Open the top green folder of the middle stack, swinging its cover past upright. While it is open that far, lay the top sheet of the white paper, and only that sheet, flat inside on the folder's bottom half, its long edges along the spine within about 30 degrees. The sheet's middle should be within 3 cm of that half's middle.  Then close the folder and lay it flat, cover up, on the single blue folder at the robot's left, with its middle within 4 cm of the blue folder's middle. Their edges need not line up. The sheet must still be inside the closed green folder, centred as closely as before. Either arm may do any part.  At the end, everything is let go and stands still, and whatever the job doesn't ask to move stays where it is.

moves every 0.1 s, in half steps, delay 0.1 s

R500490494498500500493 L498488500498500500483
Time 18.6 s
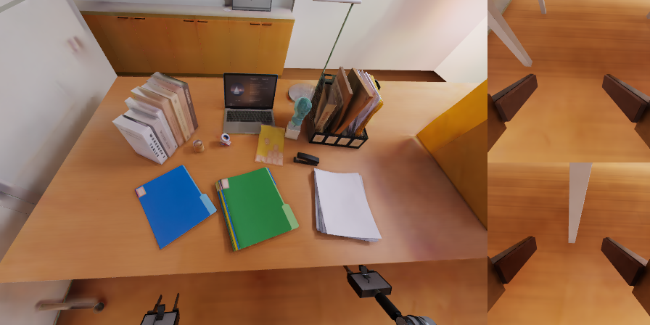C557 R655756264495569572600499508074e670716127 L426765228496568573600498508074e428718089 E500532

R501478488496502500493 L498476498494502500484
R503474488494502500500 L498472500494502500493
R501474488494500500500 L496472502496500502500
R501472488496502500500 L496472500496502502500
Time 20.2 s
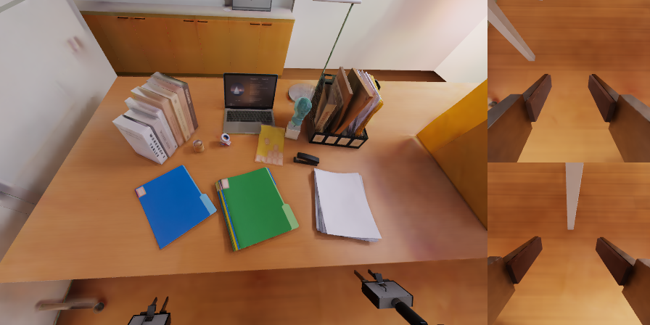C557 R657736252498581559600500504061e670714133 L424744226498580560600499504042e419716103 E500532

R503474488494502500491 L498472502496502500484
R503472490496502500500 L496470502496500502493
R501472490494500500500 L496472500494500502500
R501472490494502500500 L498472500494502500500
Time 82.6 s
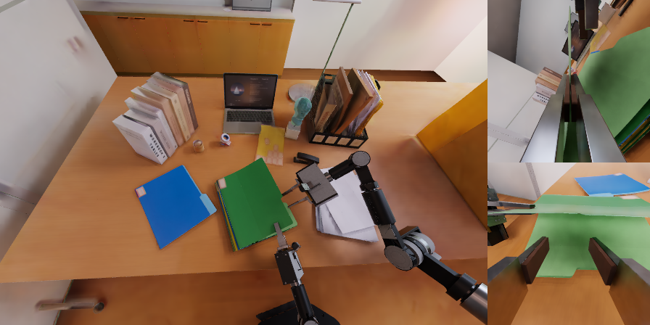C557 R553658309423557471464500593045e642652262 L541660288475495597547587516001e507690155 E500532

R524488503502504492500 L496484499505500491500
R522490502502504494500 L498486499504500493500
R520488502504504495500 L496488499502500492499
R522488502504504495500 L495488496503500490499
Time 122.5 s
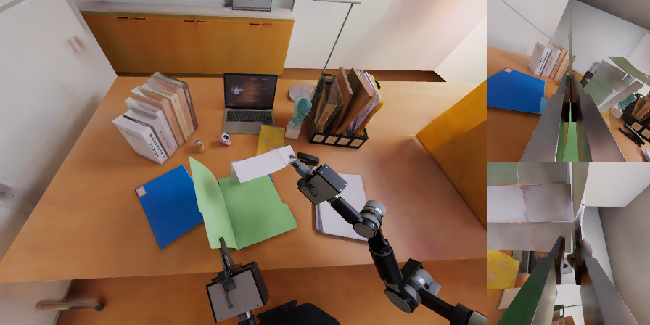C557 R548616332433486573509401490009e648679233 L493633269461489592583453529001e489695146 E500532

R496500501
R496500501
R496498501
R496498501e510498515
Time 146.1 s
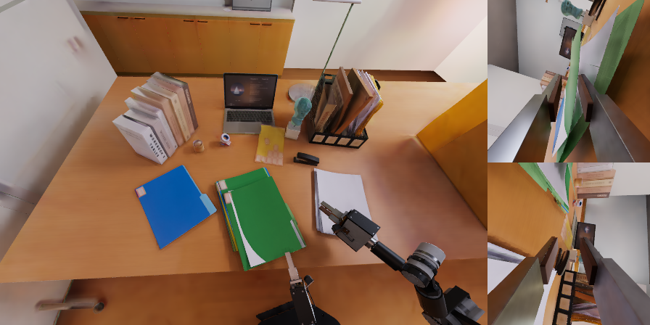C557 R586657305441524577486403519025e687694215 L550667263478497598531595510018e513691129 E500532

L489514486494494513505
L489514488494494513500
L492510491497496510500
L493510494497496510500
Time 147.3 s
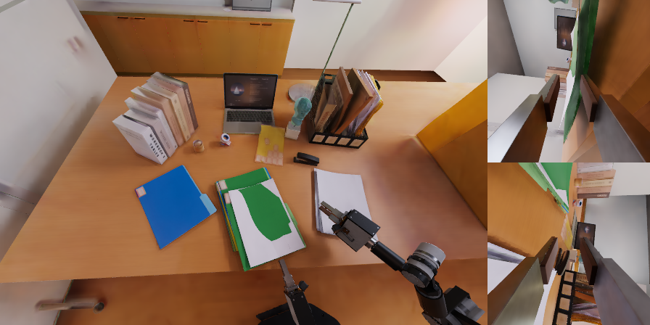C557 R586657305441524577486403519025e687694215 L545673259471500596510599503023e515690123 E500532

L495504496499498504500
L494504498498498506500
L496504499
L496504499499498504500
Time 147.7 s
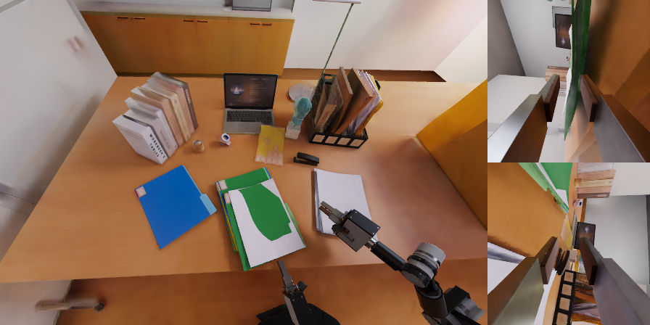C557 R586657305441524577486403519025e687694215 L544674258470500595507600502023e515690123 E500532

L496504499
L499504498499498504500
L499502498
L496502499499500504500
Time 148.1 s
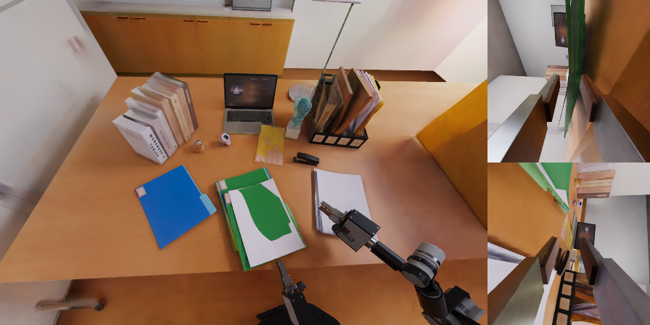C557 R586657305441524577486403519025e687694215 L544675258468500595504600502023e515690123 E500532

L496504499
L496504499499498502500
L496502499499498504500
L498502499
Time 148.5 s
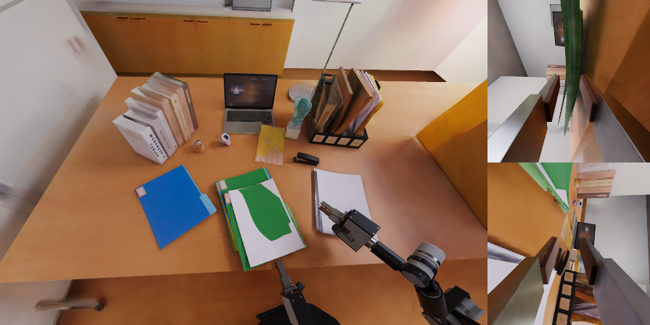C557 R586657305441524577486403519025e687694215 L543676258468500595502600501023e515690122 E500532

L499504498498498501500
L499502498
L498500499
hold
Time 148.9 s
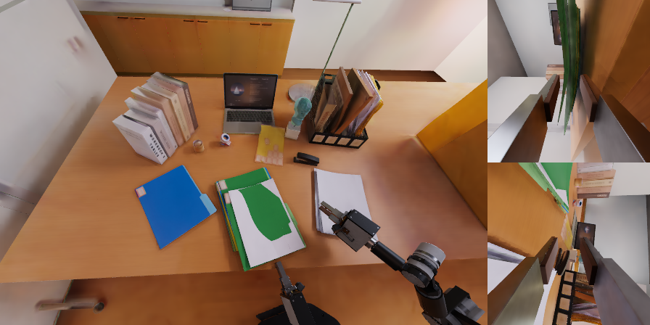C557 R586657305441524577486403519025e687694215 L542676257467500594501600500023e515690122 E500532

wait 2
L497500510
L495500517
L492498519
L494498515
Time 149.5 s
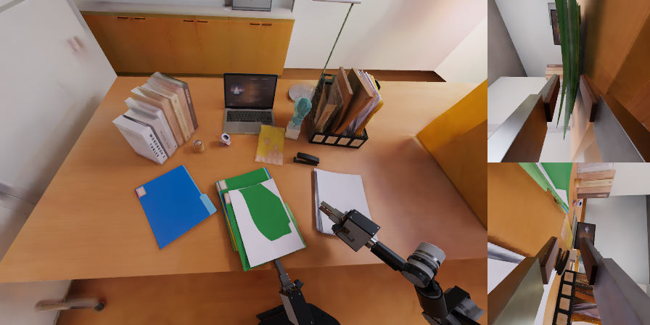C557 R586657305441524577486403519025e687694215 L541676260467500594501600500023e515690124 E500532

L496498513
L496500513
L496500513e490504518
L497498512e488506519
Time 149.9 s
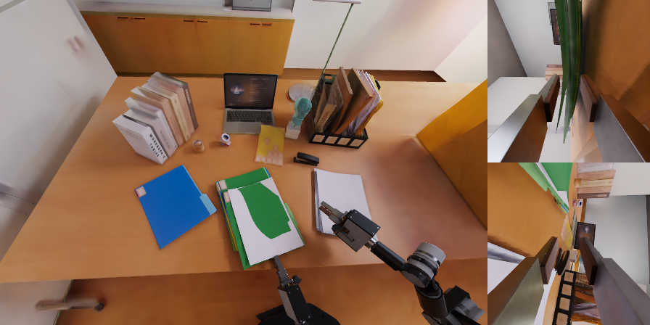C557 R586657305441524577486403519025e687694215 L540676263467501594501600500023e515690126 E500532

L497498510
L497498510
L498498508
L498500506
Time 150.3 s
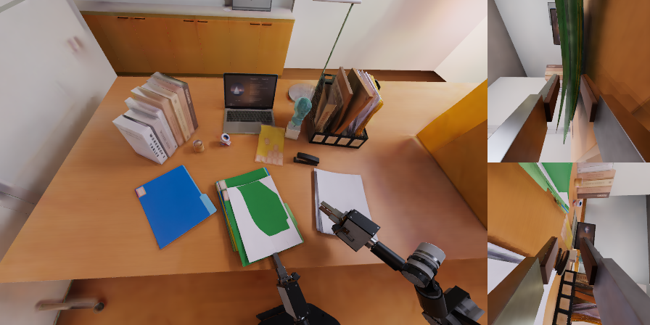C557 R586657305441524577486403519025e687694215 L540676265467500594501600500023e514691129 E500532

L498500506
L496498505
L496498505e490504514
L498500506e490504514
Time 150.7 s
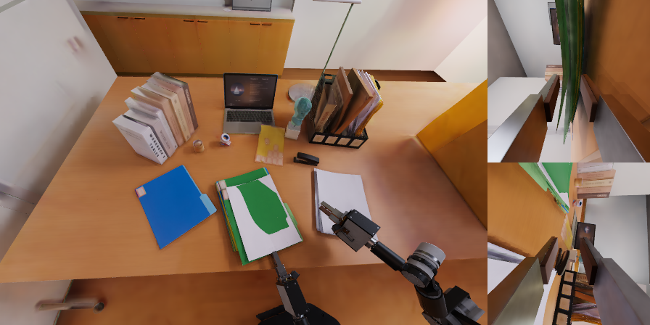C557 R586657305441524577486403519025e687694215 L539676266467501594501600500023e513691130 E500532

L500500506
L498500506
L499498504
L499498504
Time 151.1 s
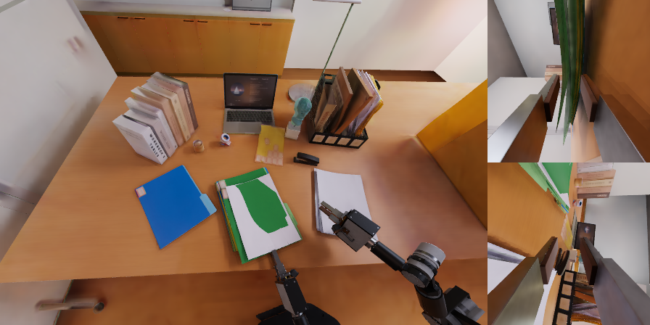C557 R586657305441524577486403519025e687694215 L539676267467500594501600500023e512691132 E500532

L498500506
L498500506
L499498504
L499498504
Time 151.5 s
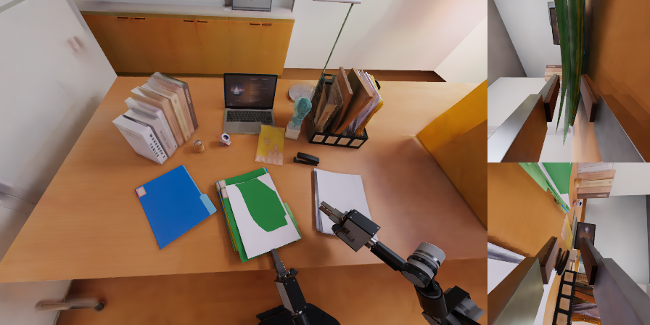C557 R586657305441524577486403519025e687694215 L539676268467500594501600500023e512691132 E500532

L498500506e490502512
L499500504e488504511
L499498502501500502477
L500498500499500502477
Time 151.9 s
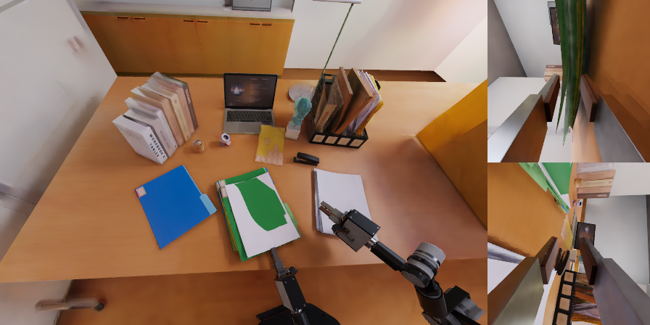C557 R586657305440524577486403519025e687694215 L538676268467500594501600500014e511691134 E500532

hold
hold
hold
hold
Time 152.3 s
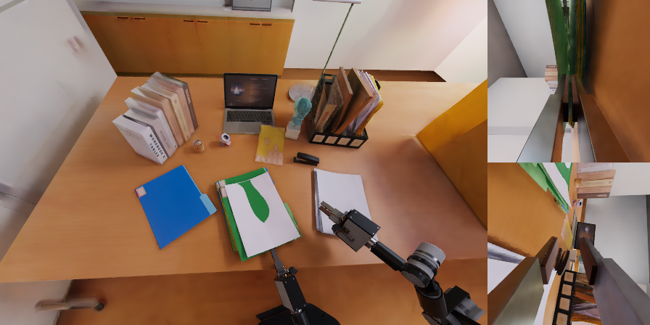C557 R586657305441524577486403519025e687694215 L538676268467500594500600500002e511692134 E500532

hold
hold
hold
hold
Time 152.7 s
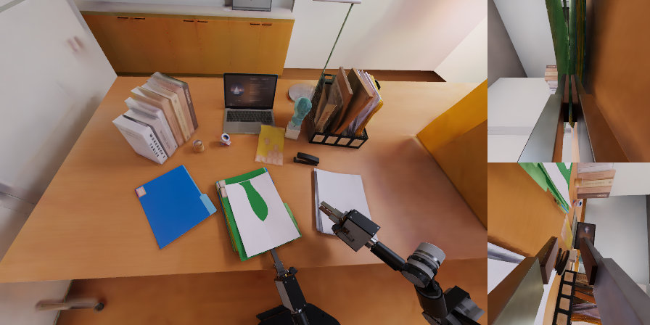C557 R586657305441524577486403519025e687694215 L538676268467500594500600500002e511692134 E500532

hold
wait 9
L502500492
L504500487
L504500487
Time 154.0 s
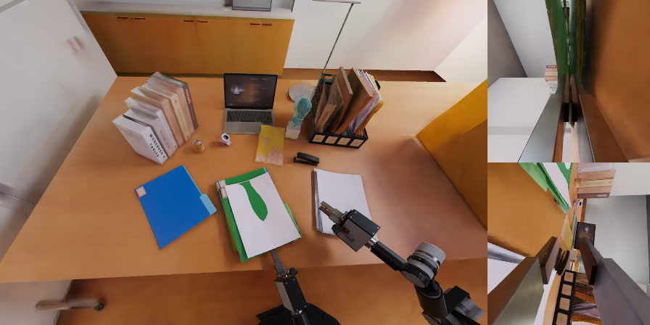C557 R586657305441524577486403519025e687694215 L539676267467500594500600500002e511691133 E500532

L504500487
L504500487
L505500489
L505500491
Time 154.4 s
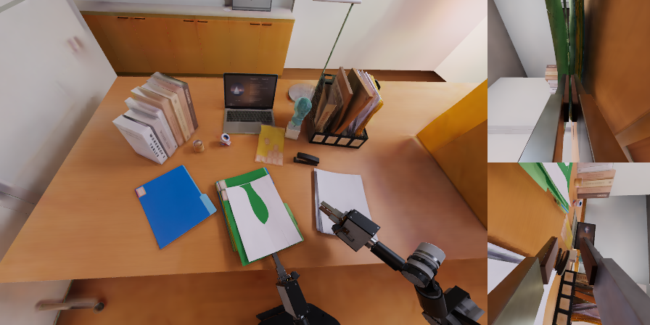C557 R586657305441524577486403519025e687694215 L540676264467500594500600500002e511691131 E500532

L502500494
L502500494
L502498492
L502498494
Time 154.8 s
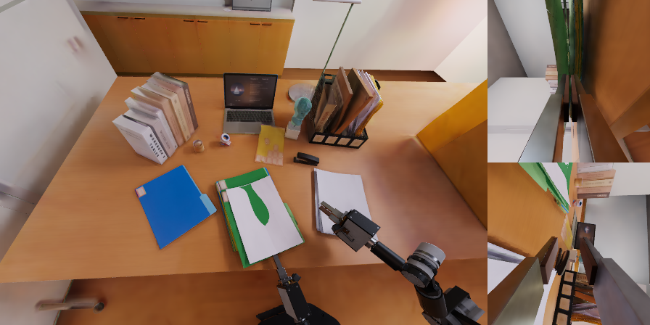C557 R586657305441524577486403519025e687694215 L540676263467500594500600500002e511691130 E500532

L502500494
L502500494
L502500494
L502500494e508496488
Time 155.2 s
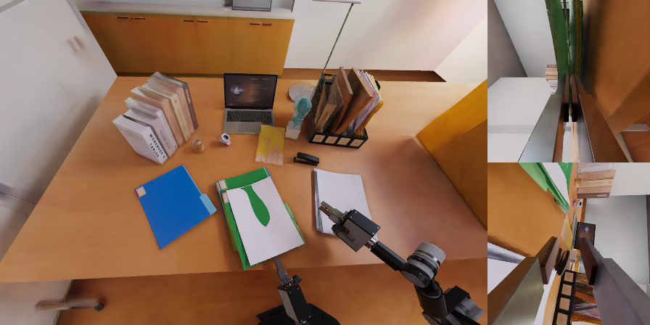C557 R586657305441524577486403519025e687694215 L541676262467500594500600500002e512691129 E500532

L501500496e510496486
L499496498500500500520
L500492500500500500520
L500492500500500500530
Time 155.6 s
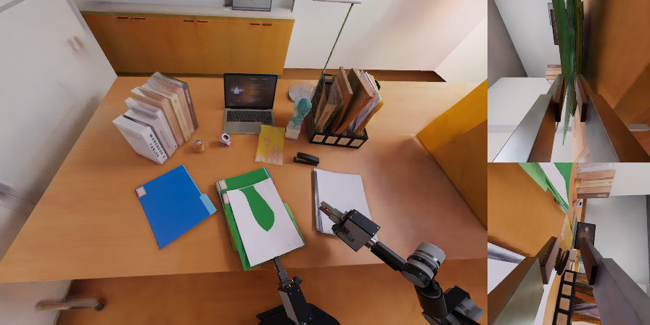C557 R586657305441524577486403519025e687694215 L541675261467500594500600500021e513691127 E500532

L500492500500500500521
L500494500500500500506
hold
hold
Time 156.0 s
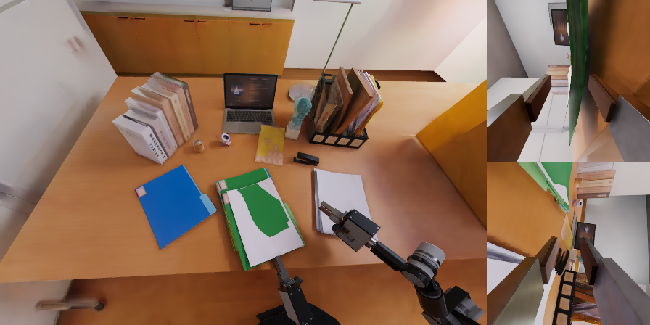C557 R586657305441524577486403519025e687694215 L541674261467500594500600500042e513691128 E500532

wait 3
L498500506
L497502512
L494502513
L495500511
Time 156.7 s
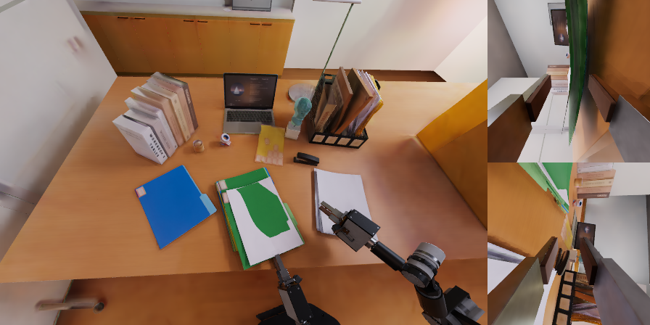C557 R586657305441524577486403519025e687694215 L540674263467500594500600500042e513691128 E500532

L495500509
L498500506
L498500506
L498500508
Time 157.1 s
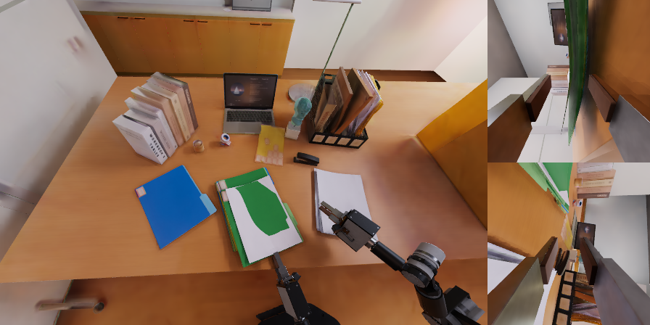C557 R586657305441524577486403519025e687694215 L540674265467500594500600500042e513691130 E500532

L498500508
L496500507
L496500505
L498500506
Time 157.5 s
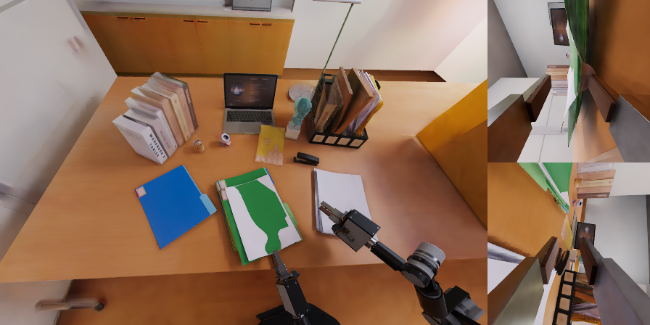C557 R586657305441524577486403519025e687694215 L539674266467500594500600500042e513691131 E500532

L498500506
L499498504
L499500504
L496500505e490504512
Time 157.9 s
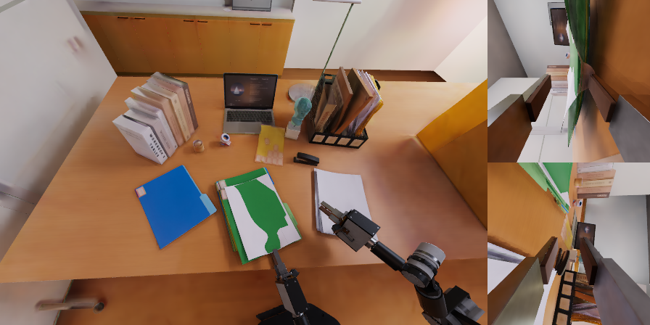C557 R586657305441524577486403519025e687694215 L539674267467500594500600500042e512691132 E500532

L496500505e490504514
hold
L500502500500500500480
L500504500500500500480
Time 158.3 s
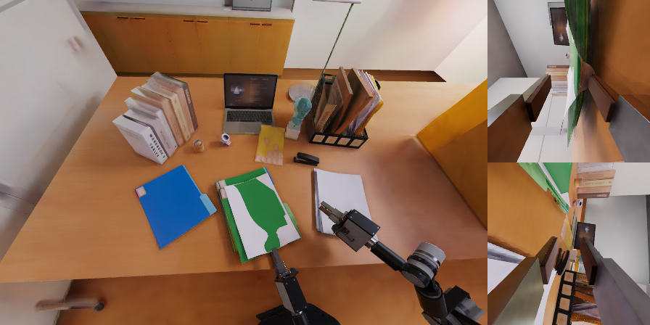C557 R586657305441524577486403519025e687694215 L538675268467500594500600500030e511691133 E500532

L500502500500500500492
L500502500500500500476
L500504500500500500476
L500502500500500500495
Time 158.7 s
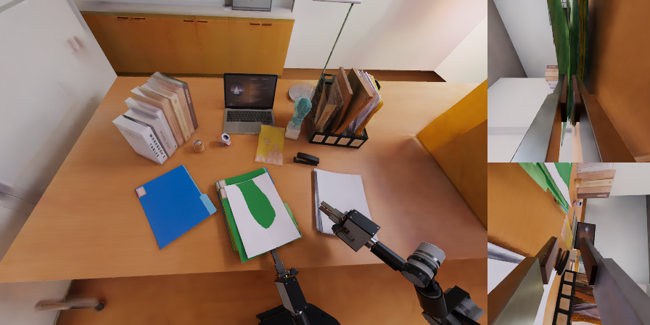C557 R586657305441524577486403519025e687694215 L539675268467500594500600499003e511691133 E500532

hold
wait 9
L502500492
L505500483
L508500479
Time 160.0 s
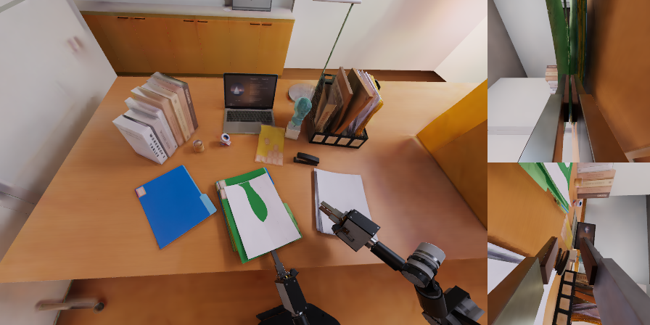C557 R586657305441524577486403519025e687694215 L539675267467500594500600500002e511691132 E500532

L508500479
L504500487
L503500488
L506500485
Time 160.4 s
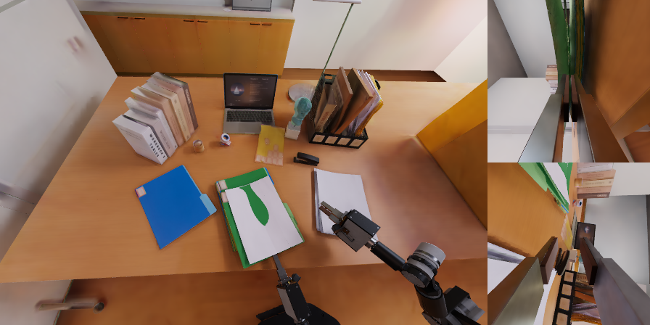C557 R586657305441524577486403519025e687694215 L540675263467500594500600500002e512691129 E500532

L506500487
L502498494495500496521
L500496500489500495521
L499496502487500494531
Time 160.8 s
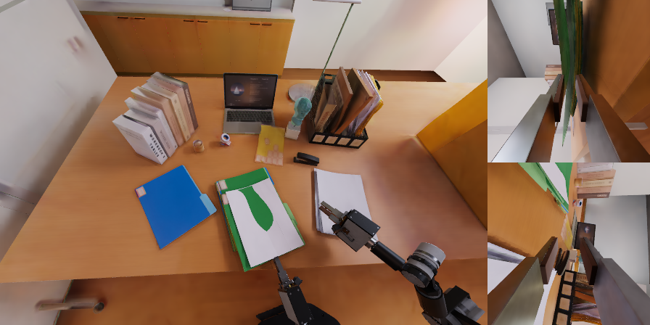C557 R586657305441524577486403519025e687694215 L541675261467503594501600497017e513691127 E500532

L499496502487500494522
L500498500492500498507
hold
L499500504
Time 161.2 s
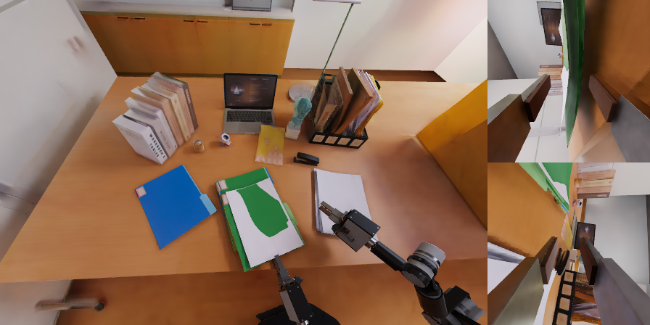C557 R586657305441524577486403519025e687694215 L541675261467511594504599490044e518689126 E500532

L497502510
L498500508
L498500506
L498500508
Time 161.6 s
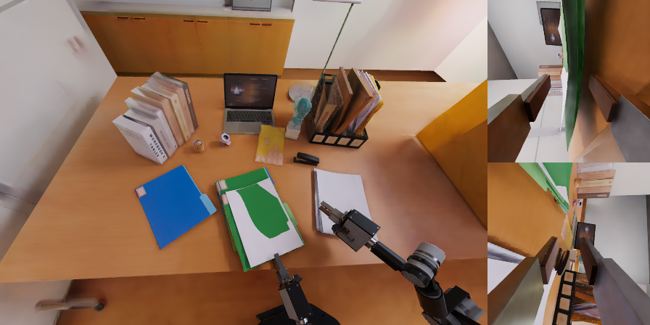C557 R586657305441524577486403519025e687694215 L540675263467511594504599490044e518689127 E500532

L497500510
L498500508
L498498508e489504516
L498498508e489506517
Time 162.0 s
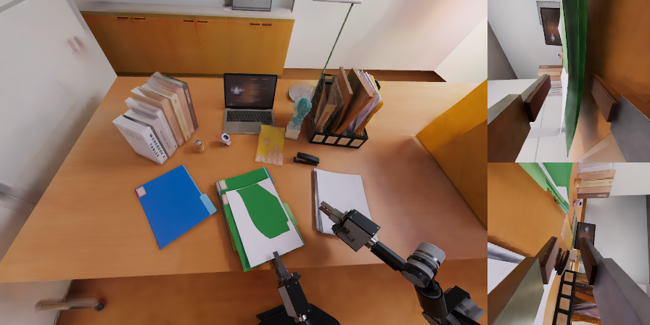C557 R586657305441524577486403519025e687694215 L539675265467511594504599490044e517689128 E500532

L500498506
L499500504
L499500504
L498500506
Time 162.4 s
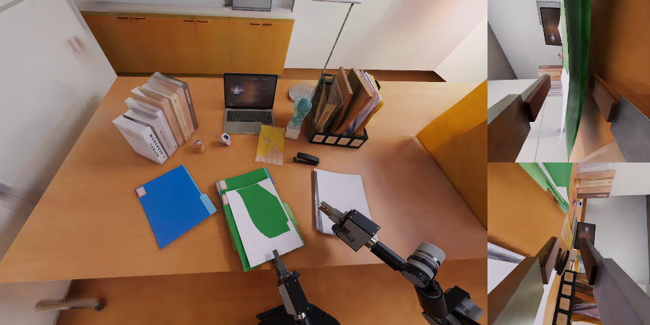C557 R586657305441524577486403519025e687694215 L539675266467511594504599490044e516690130 E500532

L499500504
L499500504
L499500504e490504512
L499500504e490504514
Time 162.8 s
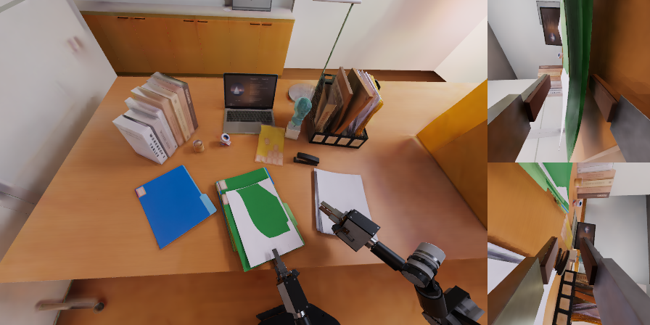C557 R586657305441524577486403519025e687694215 L539675266467511594504599490044e516690131 E500532

L501498504
L499498504
L498500506
L498500506
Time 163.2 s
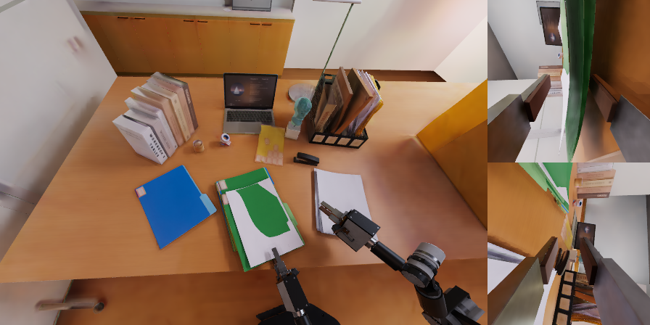C557 R586657305441524577486403519025e687694215 L538675267467511594503599490044e515690133 E500532

hold
hold
hold
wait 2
L499502502506500502484
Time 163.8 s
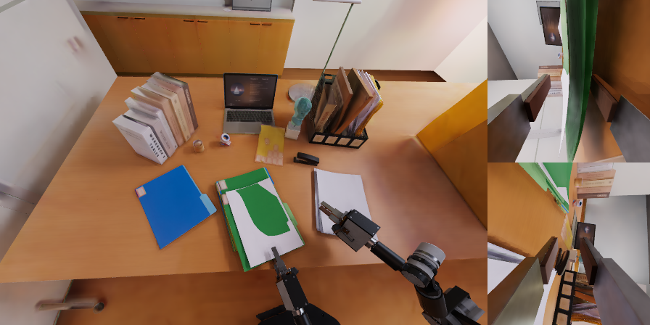C557 R586657305441524577486403519025e687694215 L538675268467511594504599490044e514691133 E500532

L499502502512500503484
L499502502507500504493
L500502500507500504483
L500502500510500503484
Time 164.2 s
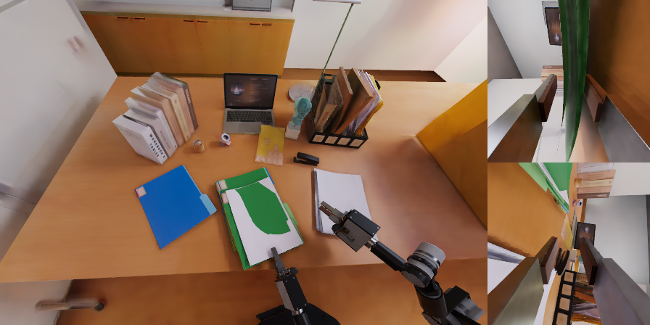C557 R586657305441524577486403519025e687694215 L538675268467504594501600496019e511692135 E500532

L500502500508500502494
L500502500504500501493
L500502500502500501493
hold
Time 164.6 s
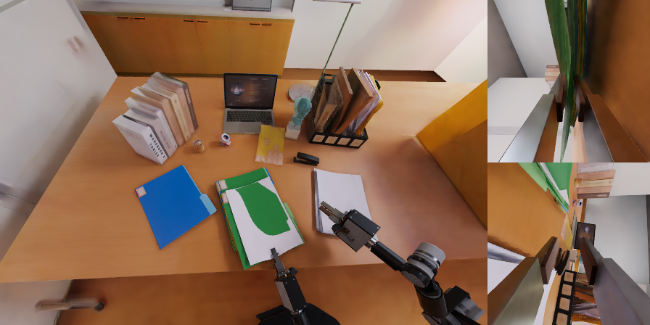C557 R586657305440524577486403519025e687694215 L538676268467500594500600500009e509692136 E500532

Le506498493
Le508498494
hold
hold
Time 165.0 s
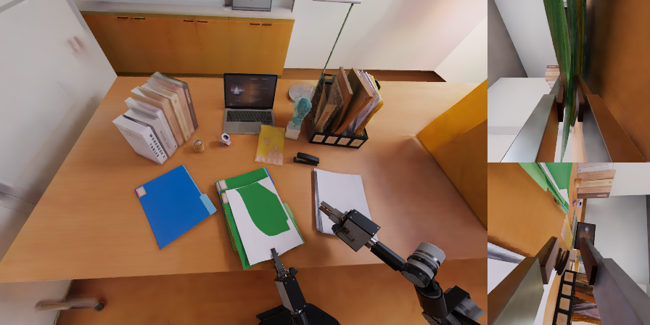C557 R586657305441524577486403519025e687694215 L538676268467500594500600500009e509692135 E500532

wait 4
L500500500500500500491
L500500500500500500491
L500500500500500500492
hold
